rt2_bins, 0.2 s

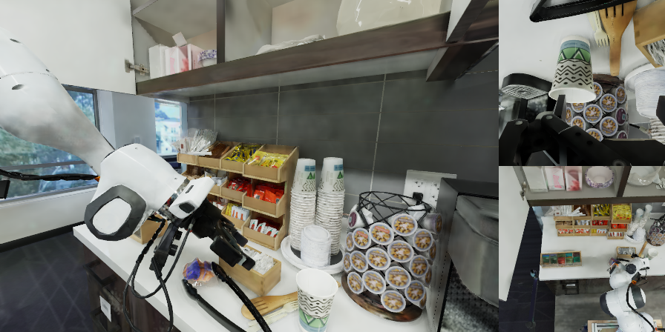R 561 -166 162, 52 -53 -67, 69 73 -4, 88. Camera 222 -412 435, 79 59 -16, 60 -80 2

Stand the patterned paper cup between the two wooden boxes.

0 137 106 104 128 127 118 0
